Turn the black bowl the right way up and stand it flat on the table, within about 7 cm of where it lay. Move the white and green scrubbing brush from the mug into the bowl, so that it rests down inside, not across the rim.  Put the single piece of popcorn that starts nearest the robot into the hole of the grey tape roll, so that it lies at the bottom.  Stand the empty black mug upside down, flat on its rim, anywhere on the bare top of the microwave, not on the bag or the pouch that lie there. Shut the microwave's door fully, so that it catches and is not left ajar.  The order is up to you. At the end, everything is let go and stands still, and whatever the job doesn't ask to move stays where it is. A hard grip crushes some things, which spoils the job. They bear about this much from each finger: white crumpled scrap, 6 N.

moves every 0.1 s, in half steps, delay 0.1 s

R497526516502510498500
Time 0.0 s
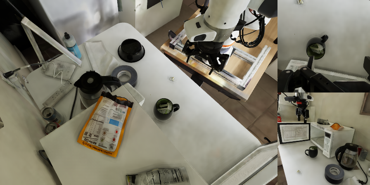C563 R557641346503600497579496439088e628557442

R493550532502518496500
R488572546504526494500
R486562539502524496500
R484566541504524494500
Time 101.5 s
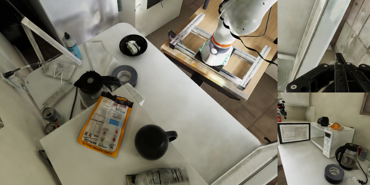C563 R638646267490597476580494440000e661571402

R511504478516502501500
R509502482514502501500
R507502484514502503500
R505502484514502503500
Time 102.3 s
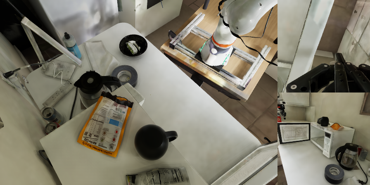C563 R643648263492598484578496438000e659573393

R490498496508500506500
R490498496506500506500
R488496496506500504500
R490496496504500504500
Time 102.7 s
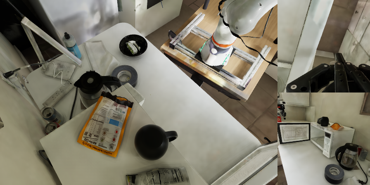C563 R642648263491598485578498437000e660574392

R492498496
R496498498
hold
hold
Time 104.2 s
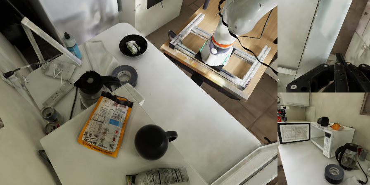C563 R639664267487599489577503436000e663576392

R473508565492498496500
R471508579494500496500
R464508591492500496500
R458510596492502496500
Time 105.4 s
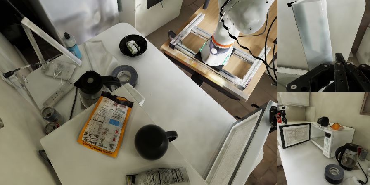C563 R619664296482597485571502430000e664571417

R421514577492504506500
R421514573492504506500
R415514571492504506500
R411514568492504506500
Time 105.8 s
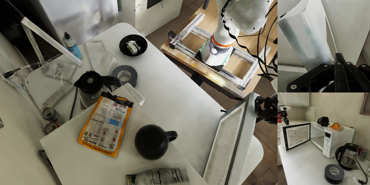C563 R609664304479596483569502427000e665571422

R415514565492504504500
R411516560494504504500
R409516558494502504500
R412516554494502504500
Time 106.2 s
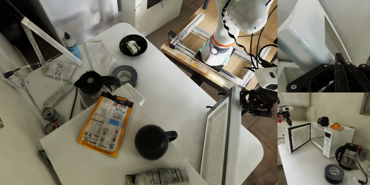C563 R596664311476595482566502425000e665572425

R408516550494502504500
R402516548494504504500
R404518544494504504500
R400518540494504504500
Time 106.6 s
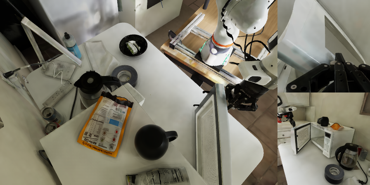C563 R583664316473594480563502423000e665571423

R400520536494504504500
R405522530496504502500
R405524524496502500500e450464458
R403526520496502500500e438458451
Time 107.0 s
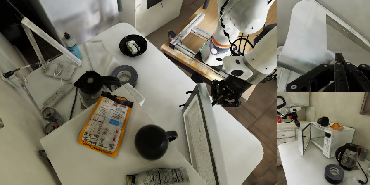C563 R569663319468593479560503420000e663570418

R407526516496502498500
R403528512496502498500
R402526506498502500500
R408524500498502500500
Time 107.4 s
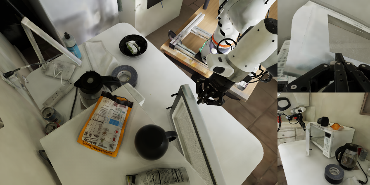C563 R555663320466591478557501418000e656566411

R408526492498502500500
R409526484498500500500
R415528480498500500500
R415528476496500500500
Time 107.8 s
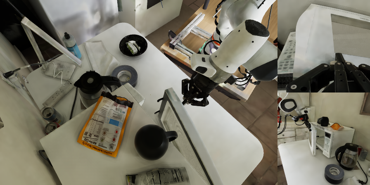C563 R541663318463590478554502416000e646562403

R417526471
R421526469496500498500
R425524467496502498500
R451522474
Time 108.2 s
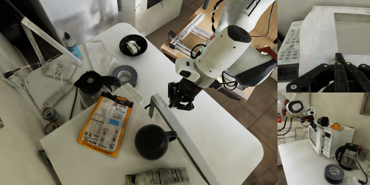C563 R528664315461589478552502415000e635560396

R463520474
R469518473
R465510471
R459504468494498500500
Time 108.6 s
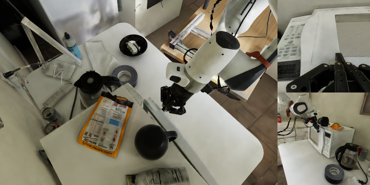C563 R523667312462590480552503414000e628559393

R467498473492498500500
R469498473492498500500
R473498475492498502500
R500500500500500500500
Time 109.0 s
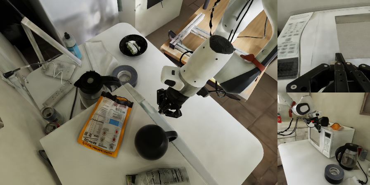C563 R521668311463591480552502414000e624559391

hold
R508500506
R508504506
R508504506
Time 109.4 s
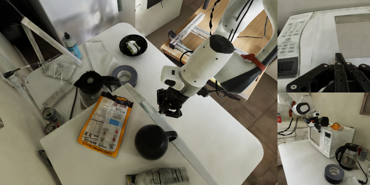C563 R521667311463591480552502414000e624559391

R508504506
R531500525
R554496544
R552500544
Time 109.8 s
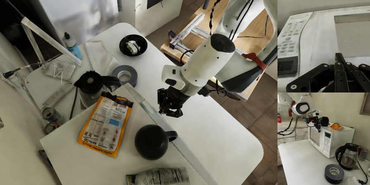C563 R523666311463591479551501414000e627559393

R562492555
R563484563
R561482565
R571466573504498502540
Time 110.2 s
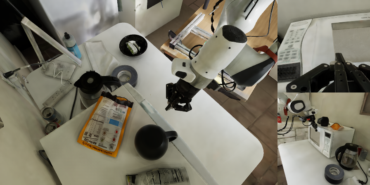C563 R531662316464591478551500414000e637560400

R581456583506498502540
R590444592506498502540
R596436598504498502540
R571458579504500504540
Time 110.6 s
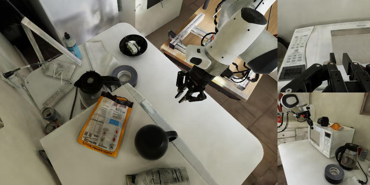C563 R543653324465591479552500414028e652564409

R541482562504500504540
R516508545504500502540
R503522534504500498540
R499528526502500496534
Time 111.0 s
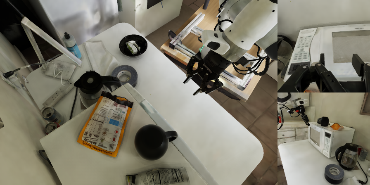C563 R548648329461590479552503414062e664571417

R499528520502500494526
R499522516502498496517
R500514508502498498509
R500506502
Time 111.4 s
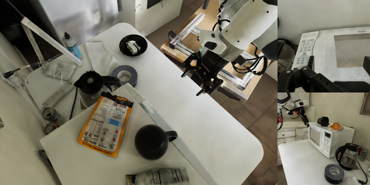C563 R548651332463591480551502414088e664571417

hold
hold
hold
hold
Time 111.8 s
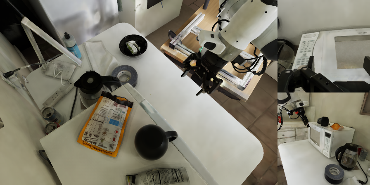C563 R548651332463591480552502414088e664571417

hold
hold
hold
hold
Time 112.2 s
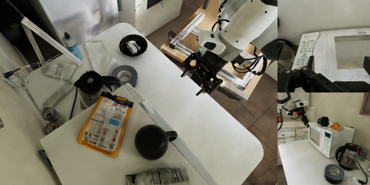C563 R548651332463591480552502414088e664571417

hold
hold
hold
hold
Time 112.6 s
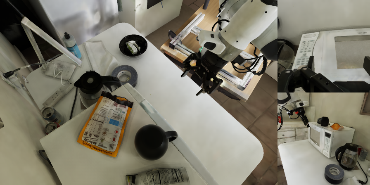C563 R548651332463591480552502414088e664571417

hold
hold
hold
hold
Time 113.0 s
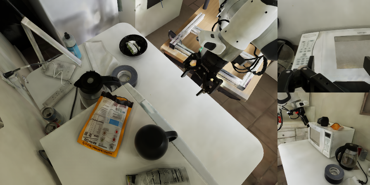C563 R548651332463591480552502415088e664571417

hold
hold
hold
hold
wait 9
done
